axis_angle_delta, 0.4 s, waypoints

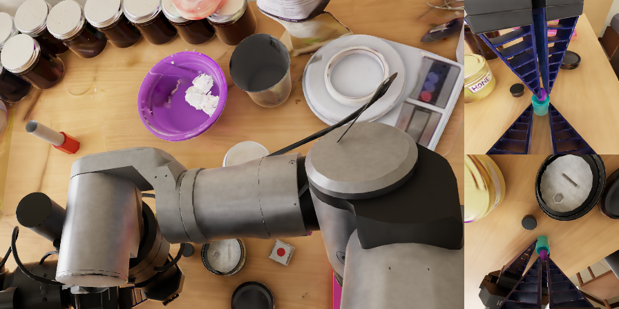R 165 107 50, -11 13 -99, -74 -67 0, 10. L 165 114 13, 20 -92 -35, -98 -21 0, 22. Camera 163 -205 740, 26 30 -92, 9 -95 -28

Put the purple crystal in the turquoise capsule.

right position: 0.1 0.0 -0.8; gripper: 0.0
left gripper: 0.0
